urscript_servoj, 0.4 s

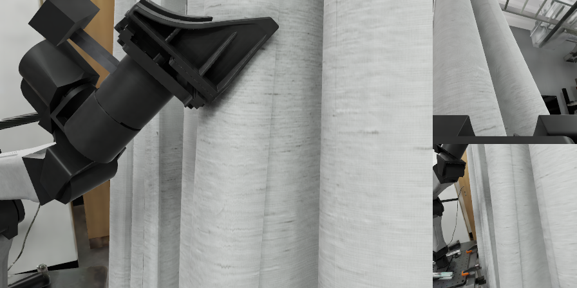R joints -40 107 125 32 -20 26, 427 -254 668, 69 -12 72, -13 -99 -4, 20. Camera 321 -607 708, 17 91 -38, 98 -18 0
servoj([-0.6959, 1.8740, 2.1842, 0.5588, -0.3531, 0.4552])
rq_move(187)

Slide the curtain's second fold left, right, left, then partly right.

servoj([-0.7294, 1.9691, 2.2455, 0.5943, -0.3760, 0.4664])
rq_move(255)
